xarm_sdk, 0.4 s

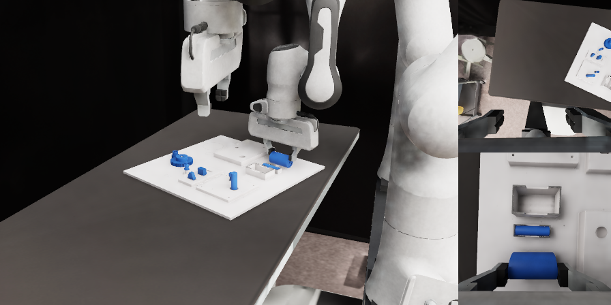R 320 -232 39, 0 0 -100, 93 -38 0, 56. L 335 261 316, 1 1 -100, 4 -100 -1, 78. Camera 75 988 530, 29 -89 -37, -95 -31 0
right.set_servo_cartesian([320.4, -232.1, 39.4, -180.0, 0.2, 67.7])
right.set_gripper_position(615)
left.set_servo_cartesian([334.9, 261.0, 315.6, -179.5, -0.4, 2.2])
left.set_gripper_position(850)

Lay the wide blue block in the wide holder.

right.set_servo_cartesian([321.0, -231.0, 48.1, -180.0, 0.2, 67.7])
right.set_gripper_position(169)
